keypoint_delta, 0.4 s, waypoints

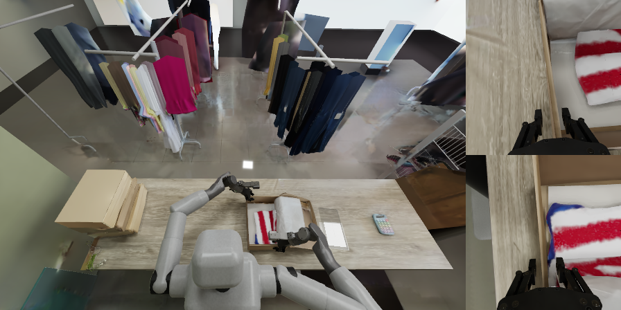R 253 1119 235, -47 88 1, 3 0 100, 29. L 147 1120 537, 64 77 -2, -2 -1 -100, 29. Camera 1214, 1 78 63, 100 -1 0

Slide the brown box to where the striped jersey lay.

R499504499501500508500500492 L499505501502499509502498493
